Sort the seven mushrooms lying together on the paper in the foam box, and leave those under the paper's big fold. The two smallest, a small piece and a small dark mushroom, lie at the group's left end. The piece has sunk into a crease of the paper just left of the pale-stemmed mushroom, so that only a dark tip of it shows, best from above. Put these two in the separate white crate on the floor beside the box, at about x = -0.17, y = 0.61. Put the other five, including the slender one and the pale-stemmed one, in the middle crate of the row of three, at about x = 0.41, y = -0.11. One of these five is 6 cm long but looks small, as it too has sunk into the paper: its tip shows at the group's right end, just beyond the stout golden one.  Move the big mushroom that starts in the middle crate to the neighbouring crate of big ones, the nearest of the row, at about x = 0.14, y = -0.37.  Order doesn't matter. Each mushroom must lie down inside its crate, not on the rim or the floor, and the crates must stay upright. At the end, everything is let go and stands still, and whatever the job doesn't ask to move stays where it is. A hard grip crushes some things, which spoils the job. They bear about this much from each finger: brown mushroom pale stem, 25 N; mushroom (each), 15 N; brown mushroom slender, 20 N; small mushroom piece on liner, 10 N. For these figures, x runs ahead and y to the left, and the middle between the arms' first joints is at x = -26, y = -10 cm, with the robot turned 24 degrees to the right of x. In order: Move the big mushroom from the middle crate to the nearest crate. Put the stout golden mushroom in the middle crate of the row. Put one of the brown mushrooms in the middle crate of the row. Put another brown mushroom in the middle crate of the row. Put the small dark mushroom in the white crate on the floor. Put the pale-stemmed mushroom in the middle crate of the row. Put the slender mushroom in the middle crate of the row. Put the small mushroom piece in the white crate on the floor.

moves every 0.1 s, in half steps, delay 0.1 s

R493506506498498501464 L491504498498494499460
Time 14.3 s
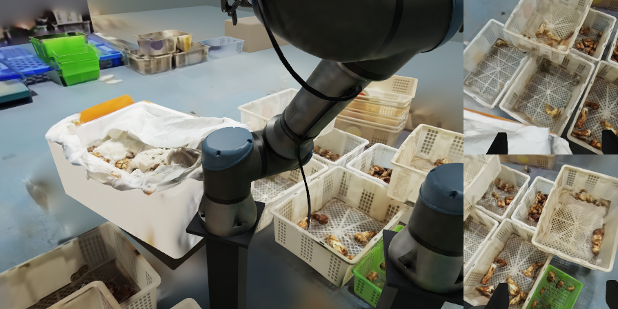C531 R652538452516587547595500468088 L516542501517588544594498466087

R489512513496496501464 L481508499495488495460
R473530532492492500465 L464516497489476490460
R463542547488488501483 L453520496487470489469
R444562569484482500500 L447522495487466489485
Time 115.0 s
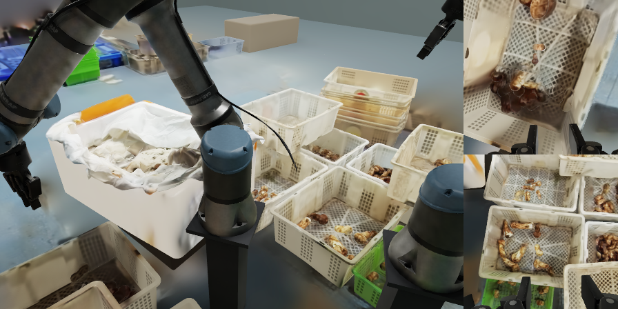C531 R642560487472593523565500576050 L364645419509599488414514549033

hold
hold
hold
hold
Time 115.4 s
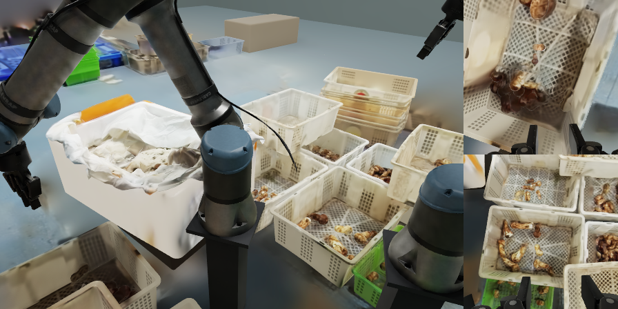C531 R642560487472593523565500576050 L364645419509599488414514549033

done
